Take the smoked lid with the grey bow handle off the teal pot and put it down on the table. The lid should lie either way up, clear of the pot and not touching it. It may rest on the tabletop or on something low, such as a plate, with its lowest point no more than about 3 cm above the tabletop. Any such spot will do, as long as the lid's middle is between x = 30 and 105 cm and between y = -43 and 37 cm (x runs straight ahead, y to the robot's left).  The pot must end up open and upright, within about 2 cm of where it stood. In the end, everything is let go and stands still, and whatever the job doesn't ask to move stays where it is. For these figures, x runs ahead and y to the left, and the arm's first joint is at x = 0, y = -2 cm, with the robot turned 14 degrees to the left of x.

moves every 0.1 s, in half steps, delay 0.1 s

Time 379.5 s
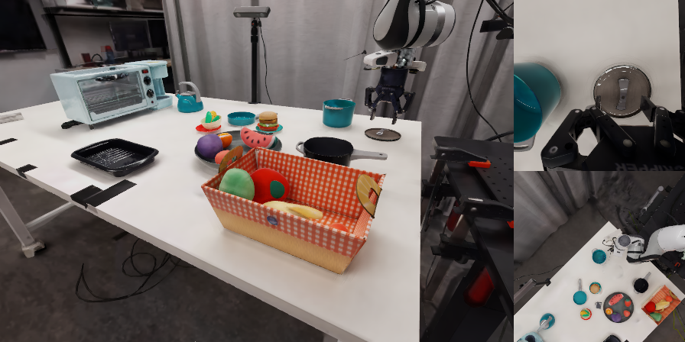C529 R602567455499600501572502430075e619414382

R509384473497502497513
R513428468
R515470469
R515494473497502495500
R514502479497502495500
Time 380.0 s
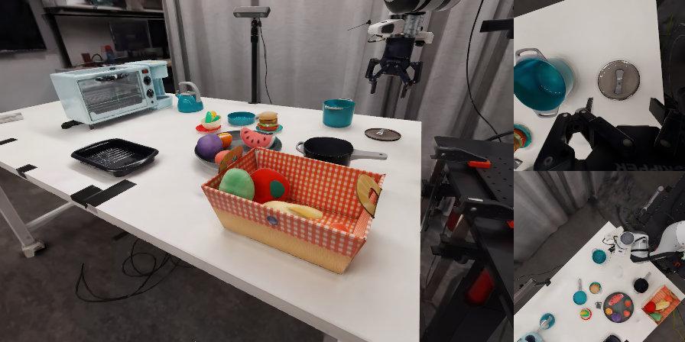C529 R601552454498600501572502430088e624406372

R513500483
R509496488
R506494493
R503492497
R501492498
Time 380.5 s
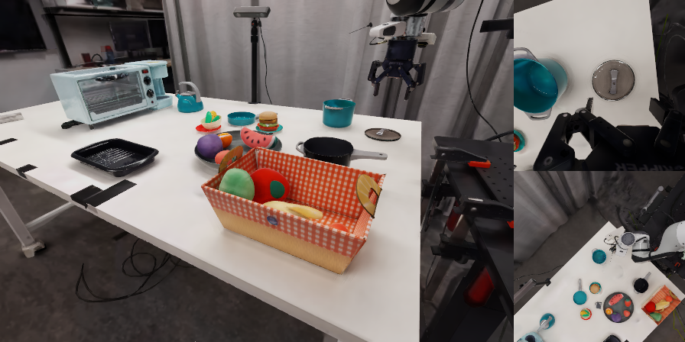C529 R603553452500600500571500430088e624406371

R501494498
hold
hold
hold
hold
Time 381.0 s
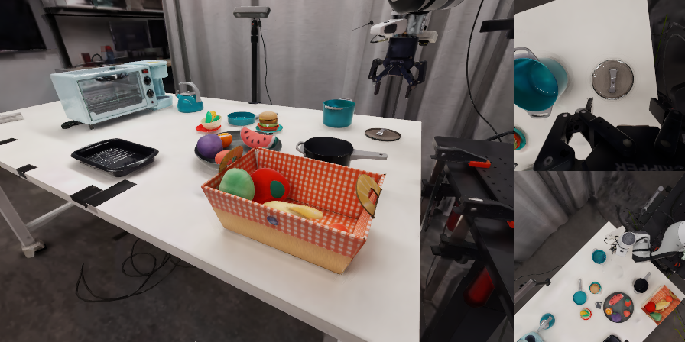C529 R603552451500600500571500430088e625405370

hold
hold
hold
hold
hold
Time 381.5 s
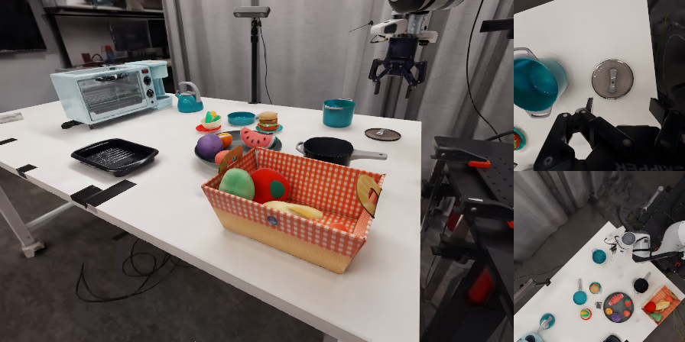C529 R603552451500600500571500430088e625405370

hold
hold
hold
hold
hold
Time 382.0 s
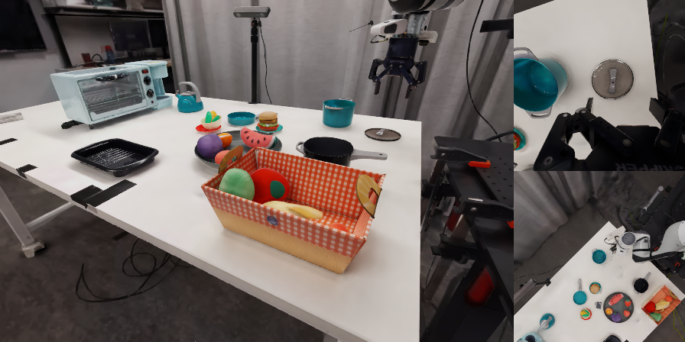C529 R603552451500600500571500430088e625405370

done
